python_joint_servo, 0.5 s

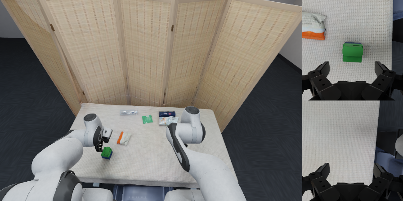R joints 0 -40 -1 -154 -1 112 46, 324 -253 296, -4 0 -100, -100 1 4, 85. L joints 0 -23 6 -159 2 137 57, 364 287 183, 0 -1 -100, -99 12 0, 85. Camera -114 -40 1139, 70 -1 -71, 1 -100 2
right.servo_j([0.005, -0.693, -0.017, -2.682, -0.013, 1.952, 0.802])
right.gripper.move(0.085)
left.servo_j([0.007, -0.396, 0.106, -2.780, 0.038, 2.386, 0.987])
left.gripper.move(0.085)

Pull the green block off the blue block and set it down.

left.servo_j([0.014, -0.273, 0.130, -2.794, 0.055, 2.521, 1.057])
